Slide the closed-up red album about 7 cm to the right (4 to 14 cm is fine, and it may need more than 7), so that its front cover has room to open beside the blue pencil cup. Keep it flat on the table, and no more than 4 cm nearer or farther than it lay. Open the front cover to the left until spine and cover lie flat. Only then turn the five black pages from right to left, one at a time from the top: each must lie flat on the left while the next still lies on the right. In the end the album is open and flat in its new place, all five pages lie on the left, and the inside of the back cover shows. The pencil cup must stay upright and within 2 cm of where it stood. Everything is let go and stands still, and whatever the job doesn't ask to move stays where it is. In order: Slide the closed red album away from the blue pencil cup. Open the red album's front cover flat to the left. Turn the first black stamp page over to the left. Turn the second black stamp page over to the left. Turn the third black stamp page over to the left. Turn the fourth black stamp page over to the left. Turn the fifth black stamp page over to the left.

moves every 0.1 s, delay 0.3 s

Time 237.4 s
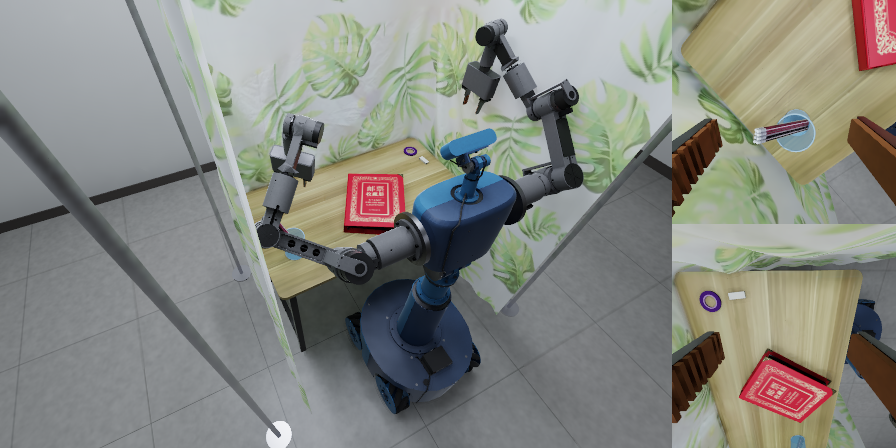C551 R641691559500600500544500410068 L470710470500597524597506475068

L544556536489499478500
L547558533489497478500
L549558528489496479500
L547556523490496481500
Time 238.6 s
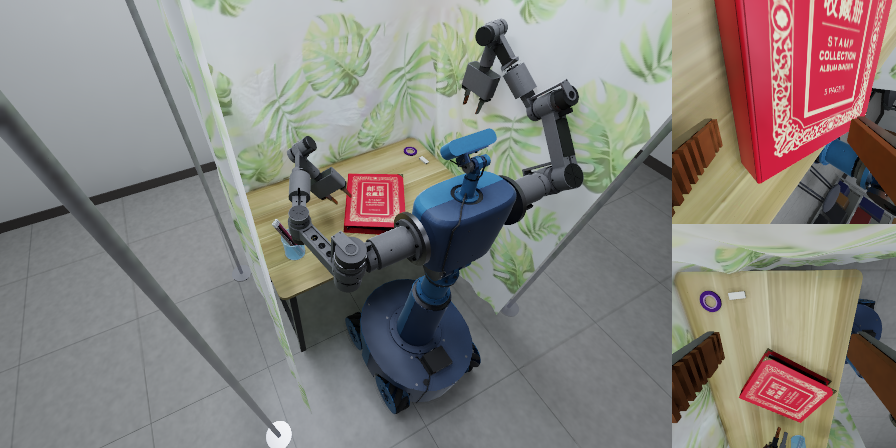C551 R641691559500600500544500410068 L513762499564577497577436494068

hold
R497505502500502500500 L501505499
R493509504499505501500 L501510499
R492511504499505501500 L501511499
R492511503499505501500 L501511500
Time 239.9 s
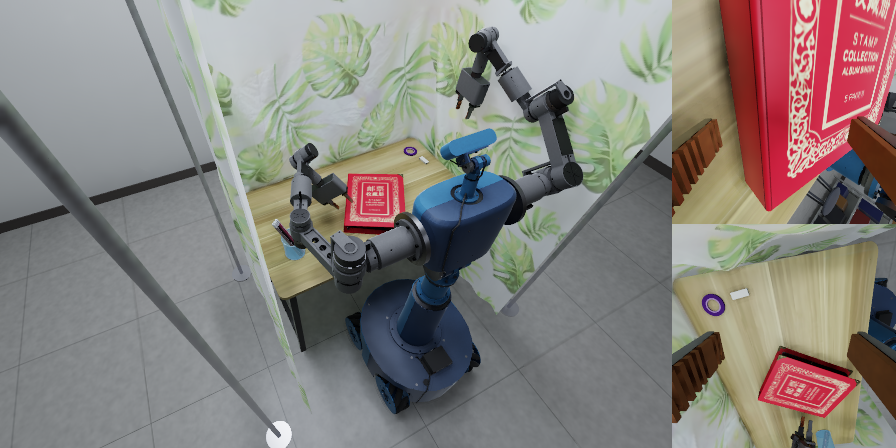C551 R634700562496600497528498404068 L515771499564576497576436495068

R494508502499504501500 L506505500
R493511502498505501500 L510503502
R492512501498506501500 L511503502
R492511501499506501500 L511503501
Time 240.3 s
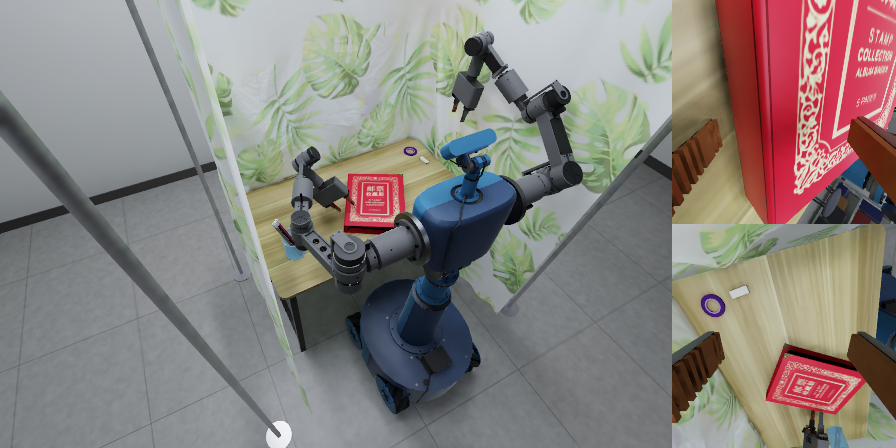C551 R632704563494600496521498402068 L517774499564576497576436495068

R492512502499505501500 L511503501
R495508501499503500500 L507502501
R495507500499504500500 L508501501
R493510501498505501500 L511501501
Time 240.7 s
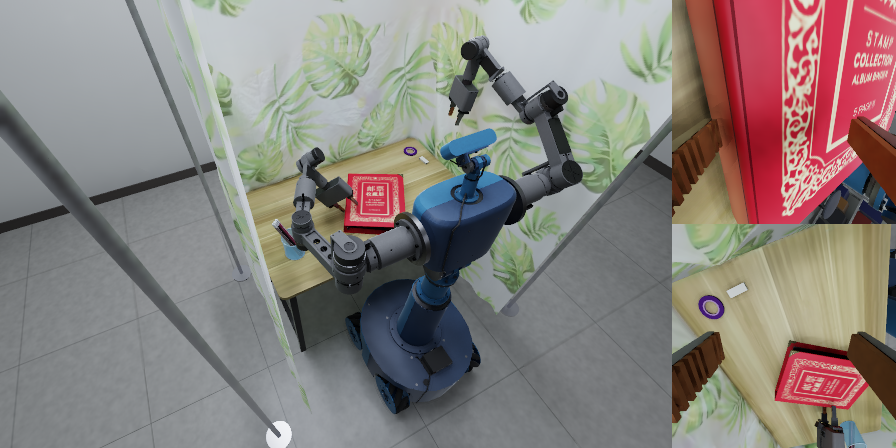C551 R628709564493600495513496401068 L521776500564577497577436495068

R492512501498505501500 L512501501
R492512501498506501500 L512500502
R492512501498506501500 L512500502500499500500
R495507500499503501500 L507500501
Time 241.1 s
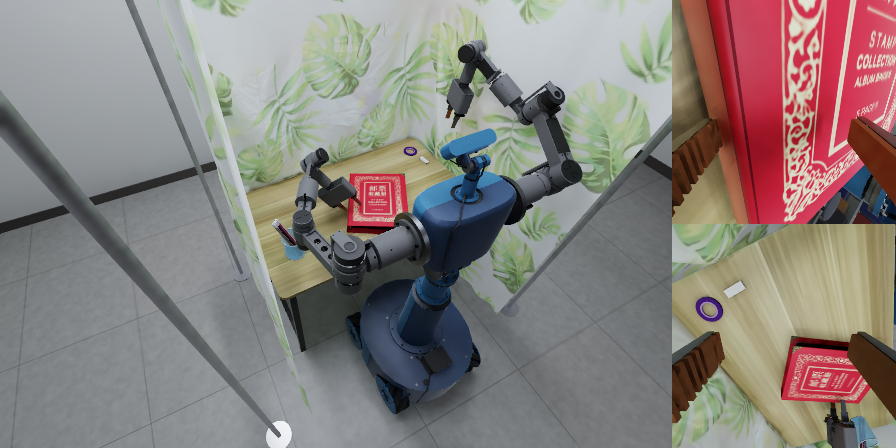C551 R625713564491599493505493400068 L526776501564577497577436495068

R495507500499503501500 L507500500
R494510501498505501500 L511501501
R492512500498506501500 L513501502500499500500
R492512500498506501500 L513500501
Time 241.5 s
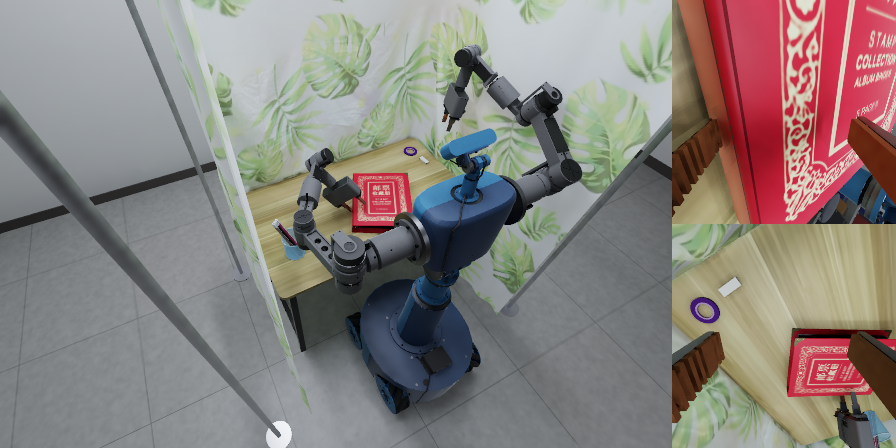C551 R623716565489599492499492400068 L529776501564577498577436496068

R493511500498505501500 L512500501500499500500
R493511499498506500500 L512500501500498500500
R492511499498506500500 L513500501
R492512499497506501500 L513500501500498500500
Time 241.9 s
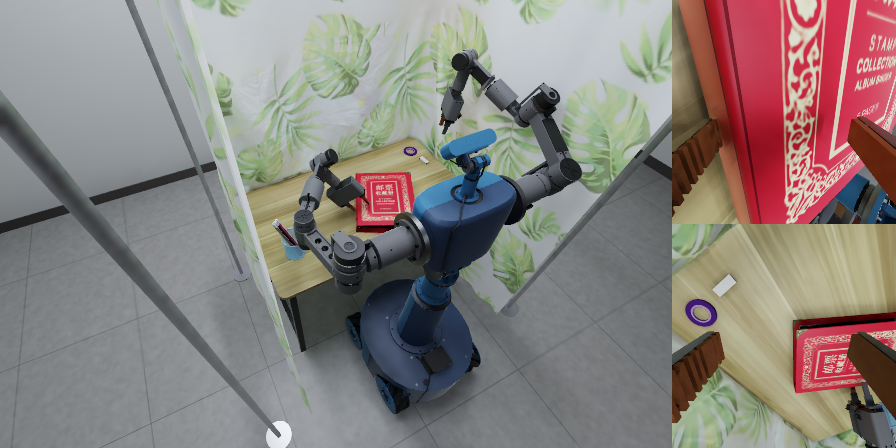C551 R620721565487599490491489401068 L534776502564577499577436497068

R492512498497506501500 L513501501
R493510499498505501500 L511501501500498500500
R495509499498504501500 L504494500
R495509499498504500500 L499488500
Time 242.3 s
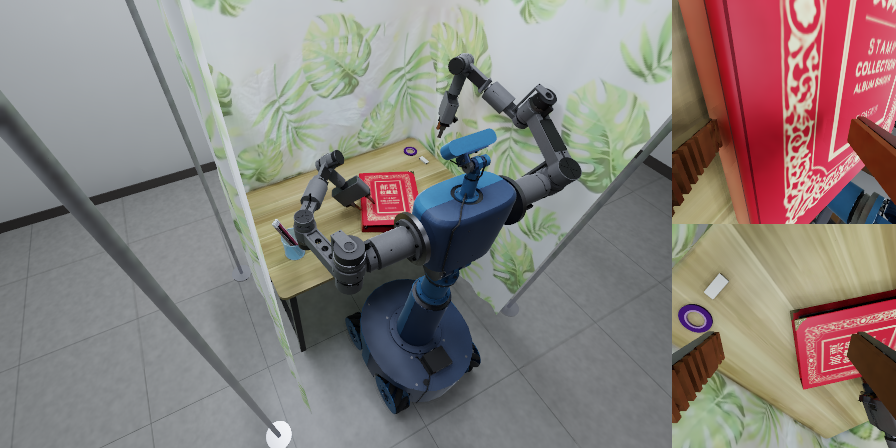C551 R616726564485598487481485403068 L540776503564577501577436500068

R495508499498504500500 L497486500
R494508499498504501500 L497486500
R494508499498505501500 L497487500
R495509498498505500500 L497487500
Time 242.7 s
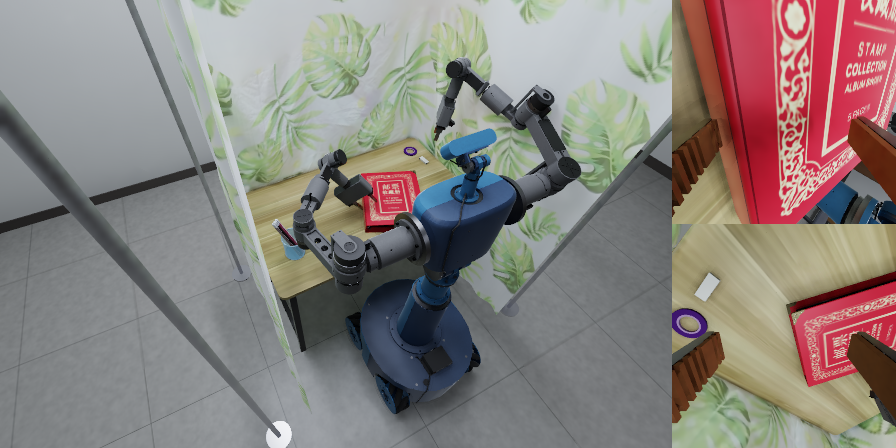C551 R614730564484598486476482405068 L541773503564577502577436501068

R496507499499503500500 L498490500
R496506499499503500500 L499489500
R495507499498504501500 L500487500
R495508498498504501500 L500486500
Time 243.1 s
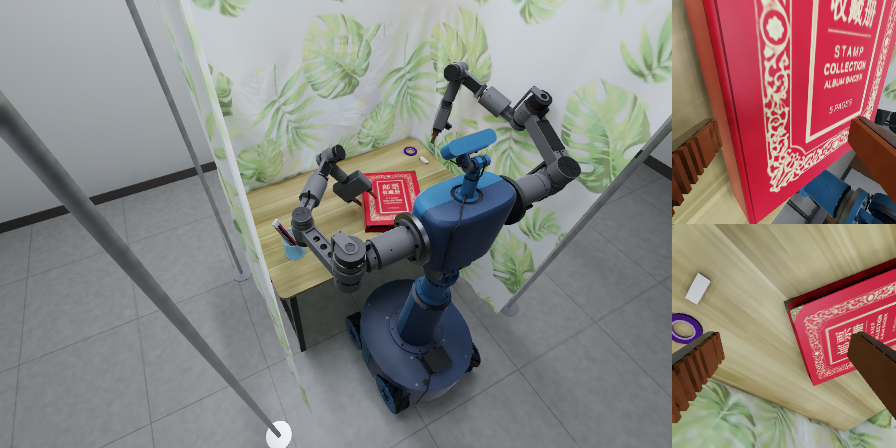C551 R612733564482597484470480407068 L540767503564577502577436501068

R495508498498504500500 L500486500
R495508499498504500500 L500486500
R495508498498504500500 L500486500
R496507498498504500500 L500488500
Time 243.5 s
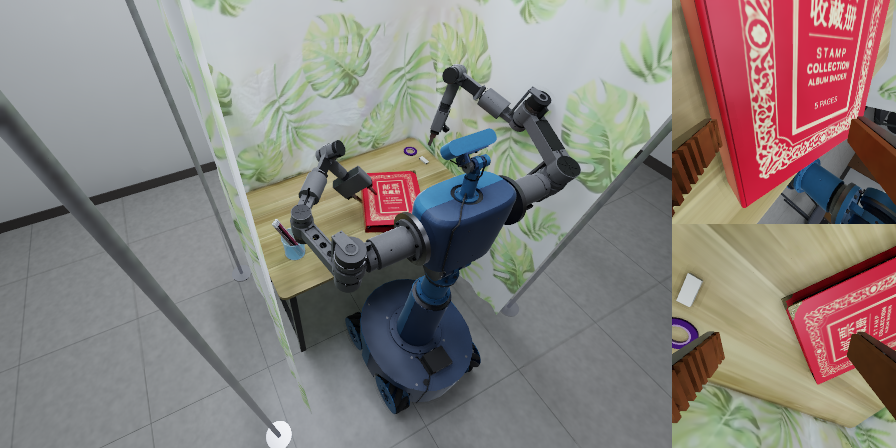C551 R610736563481597483465477409068 L539762503564577502577436501068

R496507498498504500500 L500488499
R495507498498504501500 L500487498
R495507498498504501500 L500486498
R496507498498504500500 L500486498
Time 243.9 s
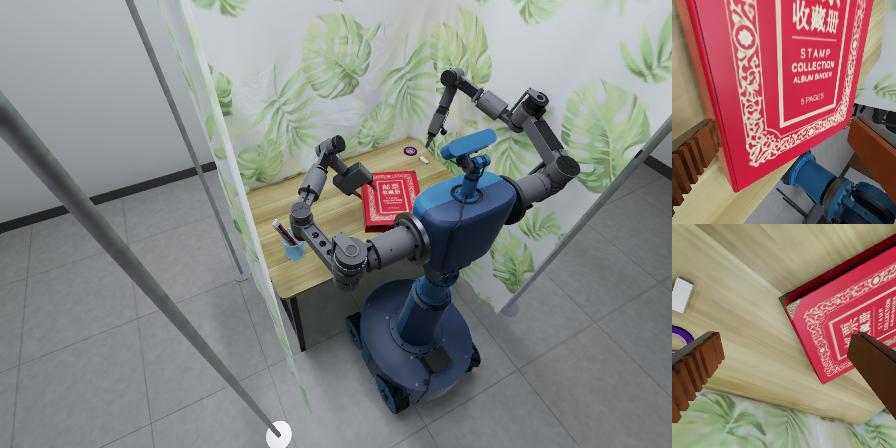C551 R608739563479596481459474412068 L539756503564577502577436501068

R496508498498504500500 L500486498
R495508498498504500500 L500486498
R496507498498503500500 L500488498
R496506498498503500500 L500488497
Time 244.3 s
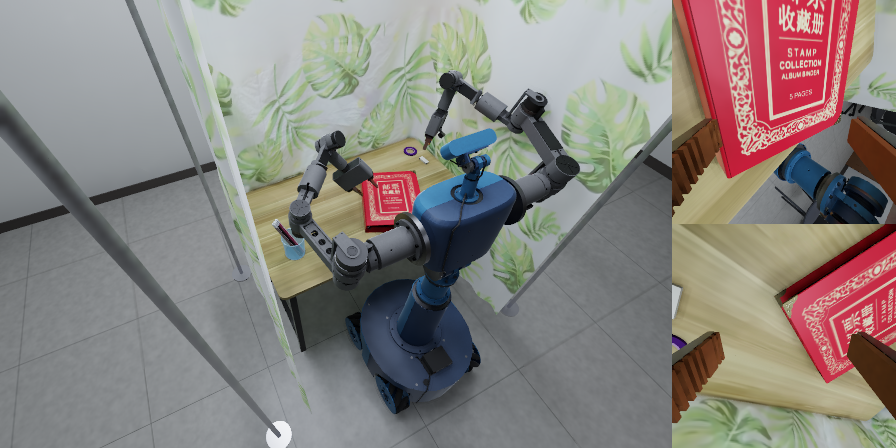C551 R606742562478595480454471416068 L539750502564577502577436501068

R496506498498504500500 L500487496500500499500
R495507497498504500500 L500487496
R495508497498504500500 L499487495
R496507497498504500500 L499487495501500499500
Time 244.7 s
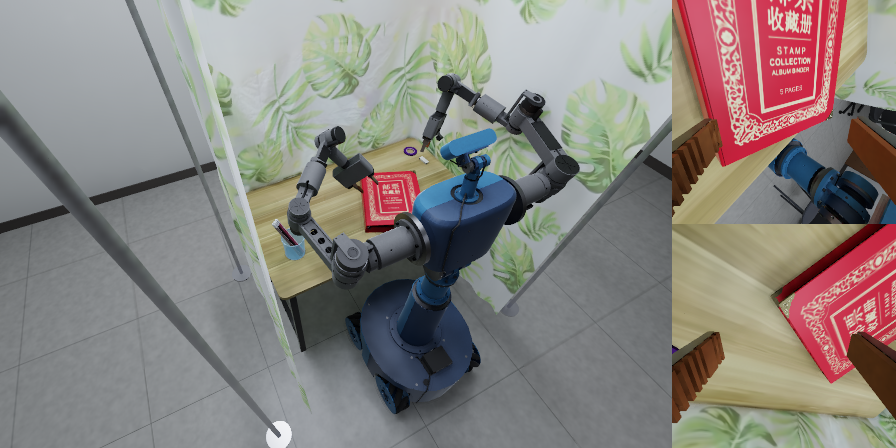C551 R604745561477595478450469419068 L539745501565576502576435501068

R496507498498504500500 L500487496
R496506498498504500500 L500488496
R496506497498504500500 L499488495
R496507497498504500500 L499488494500500499500
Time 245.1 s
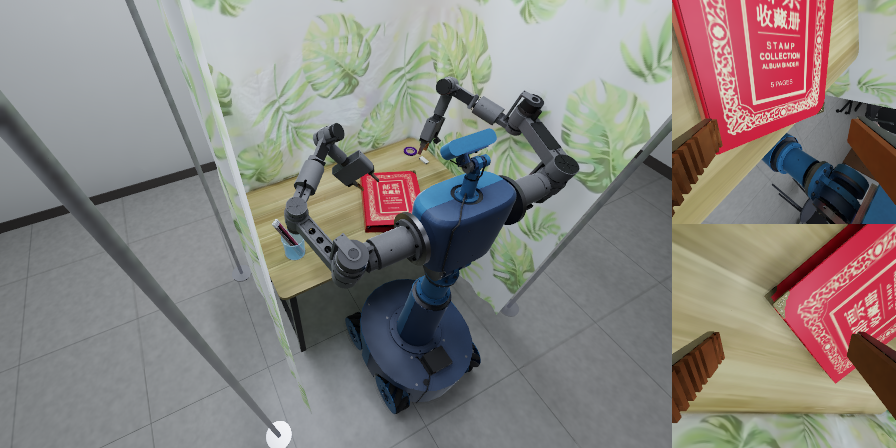C551 R602748560475594477444467424068 L539738499565576502576434500068

R496507498498504500500 L500488494
R496507498497504500500 L500488493
R496507497497504500500 L499488493500500499500
R496506497498504500500 L499488494
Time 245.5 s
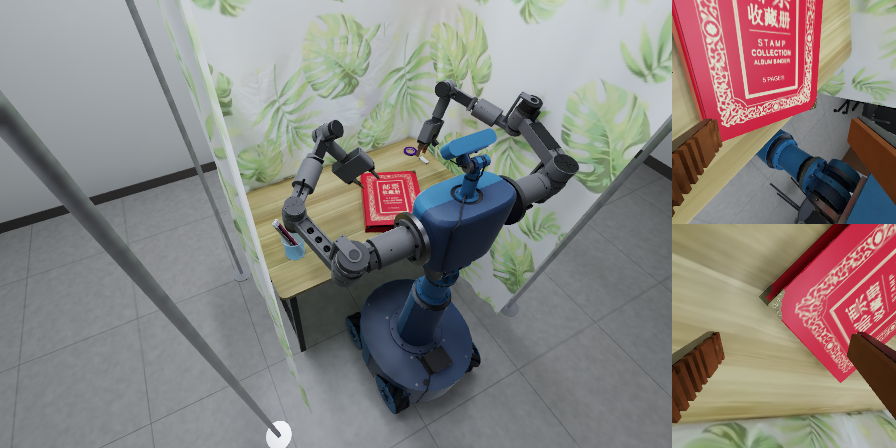C551 R601751559474593476440465428068 L539734497566575502575434500068

R496505498498503500500 L499490495
R498504499 L500494497
R498504498499502500500 L500495496500499499500
R498503498 L500493495
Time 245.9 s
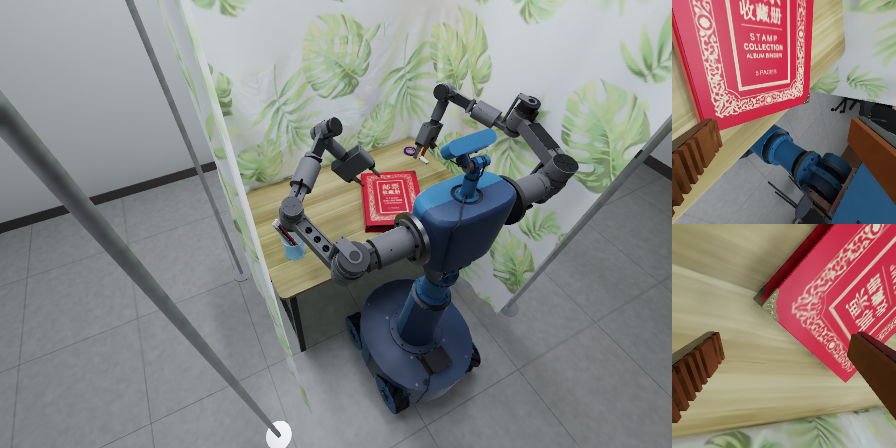C551 R599753558472593474436462433068 L539729494567574502574433500068

R498503498499502500500 L499493495
R498504498498503500500 L500494496500500499500
R498504499 L500495496
R498503499499502500500 L500495496
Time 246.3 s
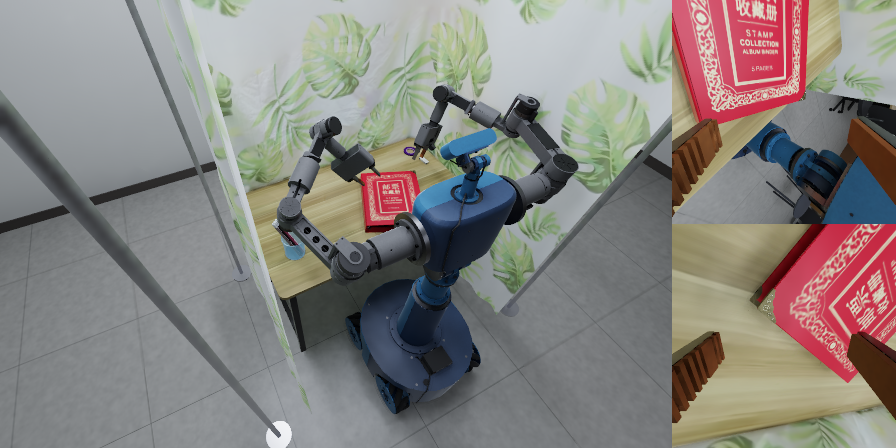C551 R598754557472592473435461435068 L539726492567574503574433501068

R498502499 L500496497
R499502499 L499496497
R499502499499501500500 L499496497
R499502499 L500497498500500499500
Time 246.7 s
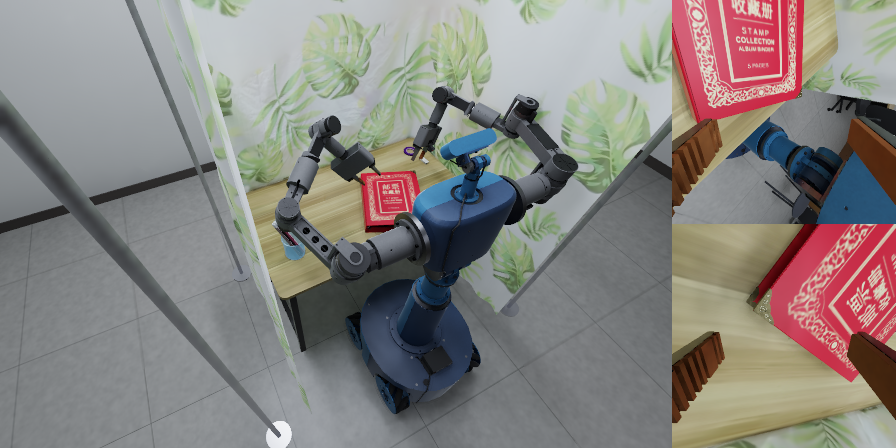C551 R598756557471592473433460437068 L539724491568573503573432501068

R499502499499502500500 L500498498
R499502499 L500498498
R499501499 L500498498
R499501499 L500498498
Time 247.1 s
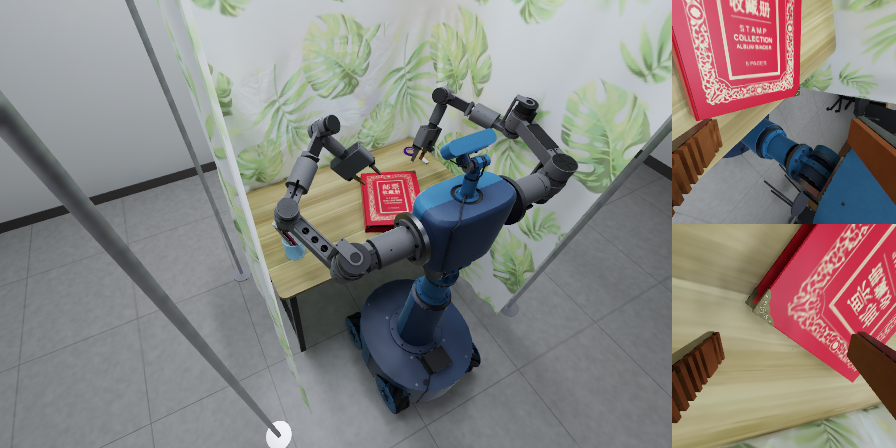C551 R597757557471591472432459439068 L539723490569573503573431501068

R499501500499501500500 L500498499
R499501500 L500498499
R499501499 L500498498
R499501499500501500500 L500498498
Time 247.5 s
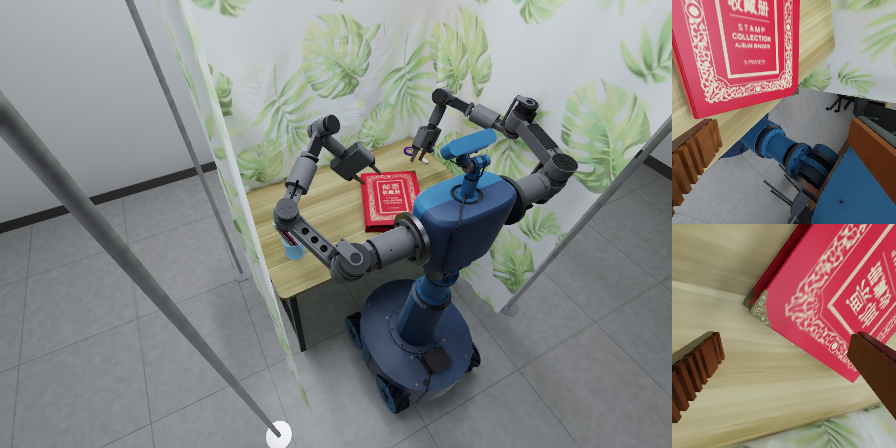C551 R597757557470591472431459440068 L539722489569573503573431501068

R499501499 L500498498
R500502500 L500498498
R499502499499501500500
L500499499500500499500
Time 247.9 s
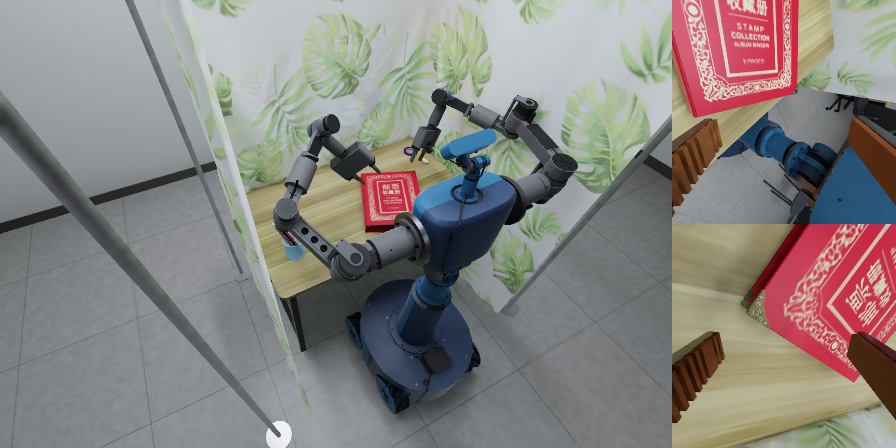C551 R596757556470591472431459441068 L539721489569573503573431501068

L500498499
hold
hold
hold
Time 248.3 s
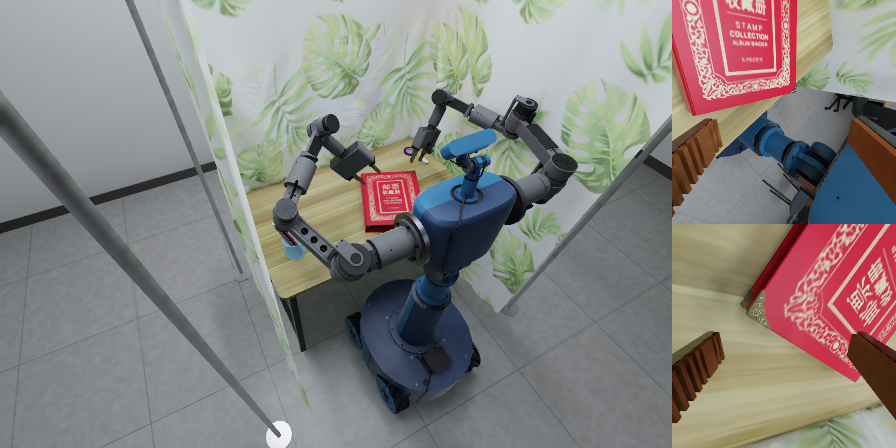C551 R596758556470591472430459441068 L539720488569572503572431501068

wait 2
R499507499
R498512498499500501500
R499510498
R499510498499499501500
R498512498498499502500
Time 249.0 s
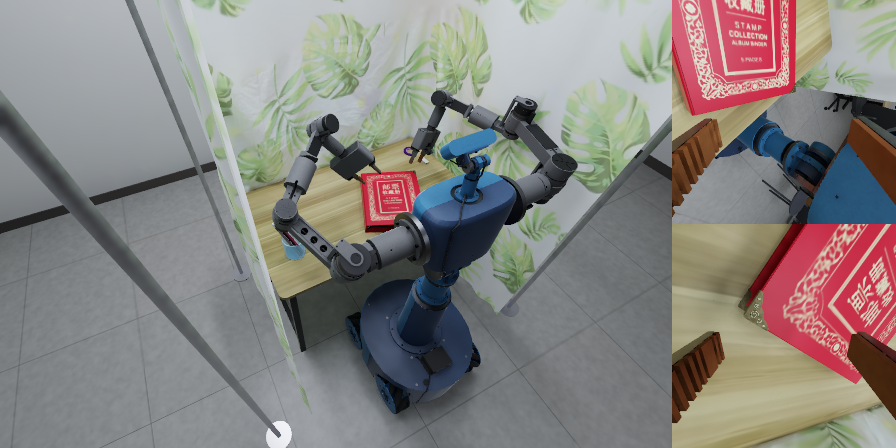C551 R596760555469591471431458442068 L539720488569572503572431501068

R499509498
R499509497499499501500
R498512497499497501500
R499510498
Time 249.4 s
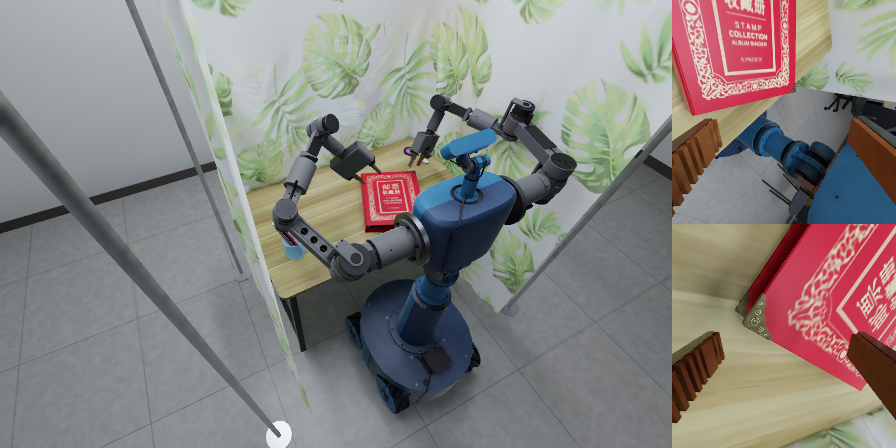C551 R595765554468589469432455442068 L539720488569572503572431501068

R497509496498500502500
R495511496497501503500
R497509497
R496508496498501502500
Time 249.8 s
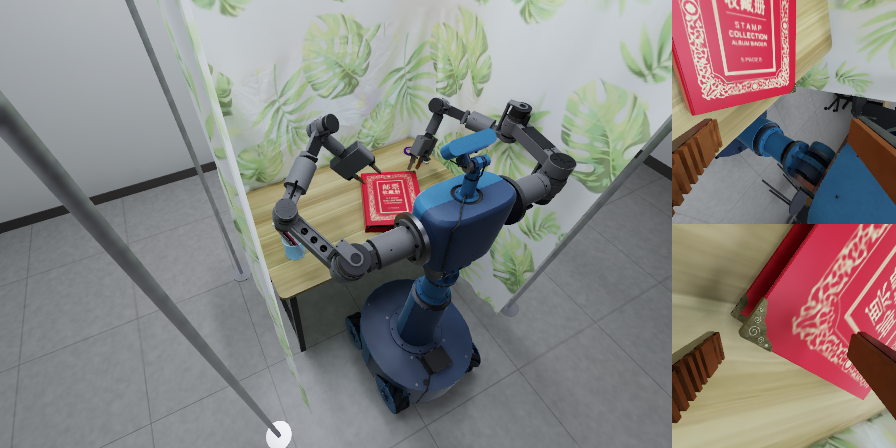C551 R594769553467588466434453442068 L539720488569572503572431501068

R494509495498502503500
R496508496498501502500
R496503496
R494500495
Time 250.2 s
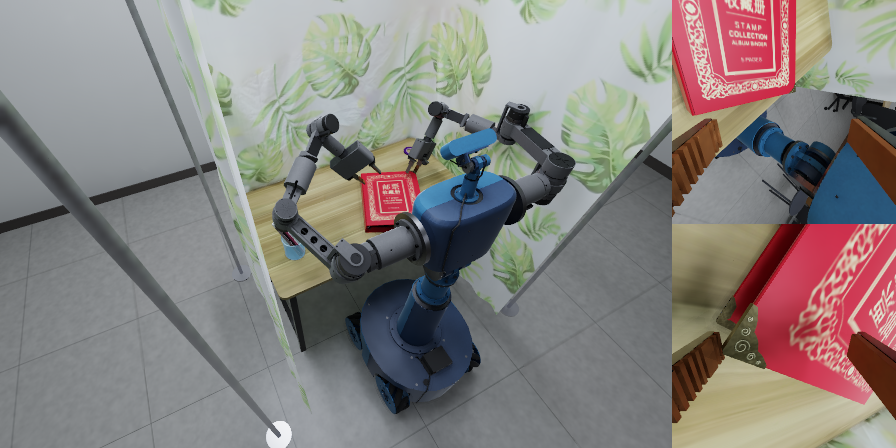C551 R592773552463586464435448444068 L539720488569572503572431501068

R492488499498507500500
R490477503495514499500
R489472505495514499500
R487472505495513500500
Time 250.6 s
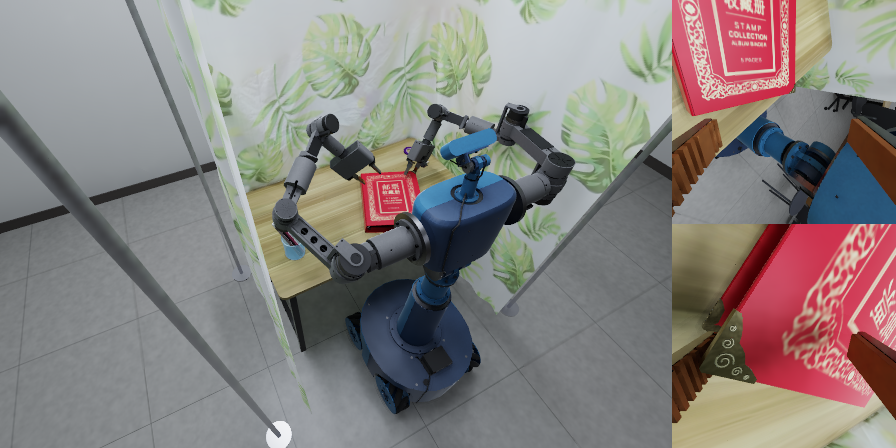C551 R590772550461585463432447449068 L539720488569572503572431501068

R486472504496512500500
R486473504497511500500
R485473504499511501500
R484474504499511501500
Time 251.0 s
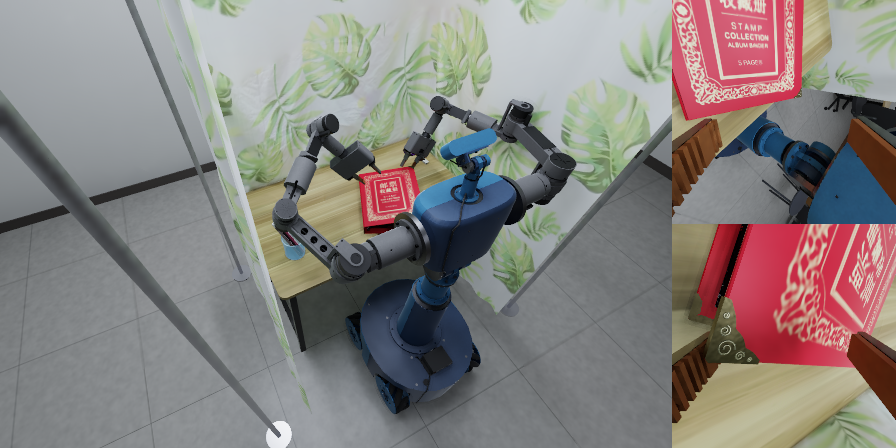C551 R584759552454582466422445471068 L539720488569572503572431501068

R484475504499509501500
R482475503500508501500
R481475502501508502500
R480476501501508502500
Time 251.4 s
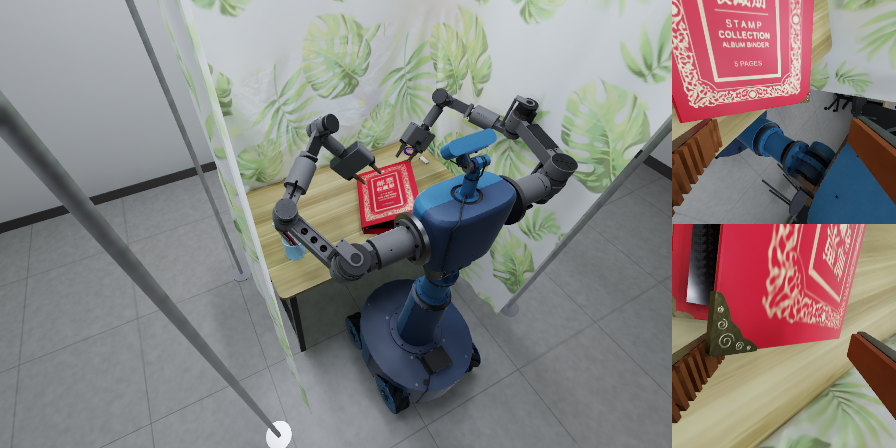C551 R579750554449581472419443483068 L539720488569572503572431501068

R479478501501507502500
R478478500502507503500
R487487500501504502500
R497497500
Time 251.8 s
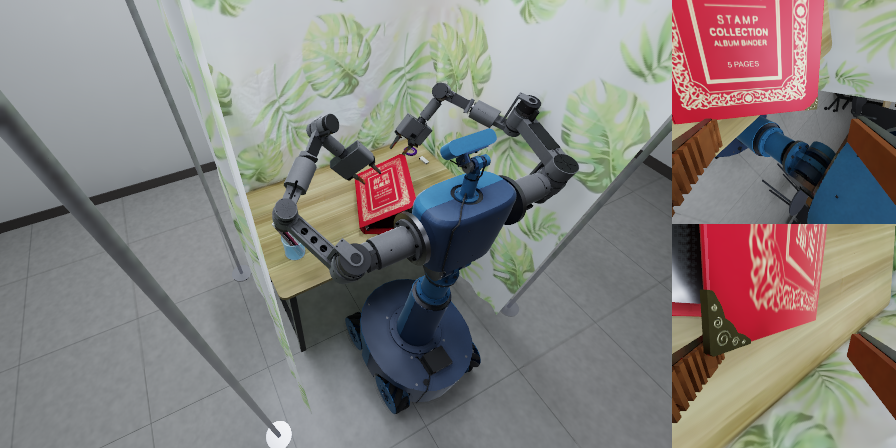C551 R570740555444580479419441493068 L539720488569572503572431501068

hold
hold
hold
R495496500501501500500 L500500499
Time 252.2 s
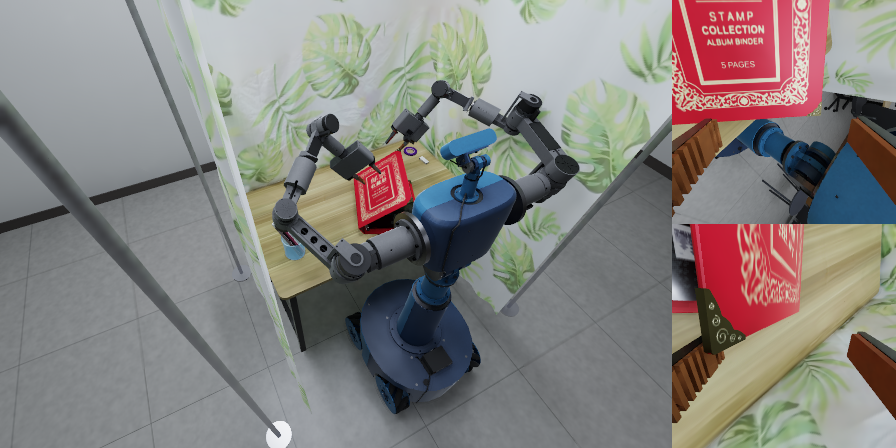C551 R567736555442579482420440495068 L539720488569572503572431501068

R491493500501502501500 L501500498
R489492499501502501500
R489491499502503501500 L500501499
R488491499502503501500 L500501499
R489491499501502501500 L501500499
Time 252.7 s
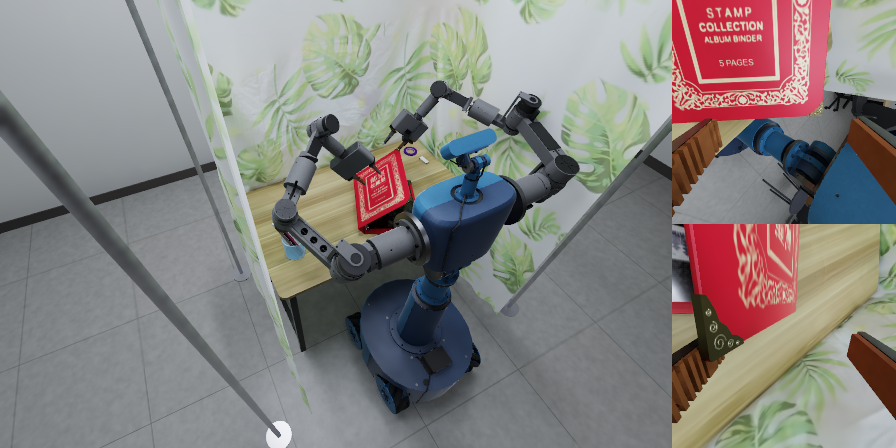C551 R564734554441579483421439496068 L539720487569572503572431501068

R490492499501502501500 L501500498
R489493499502502501500
R488494499502502501500 L500500499
R487493499502502502500 L501501499
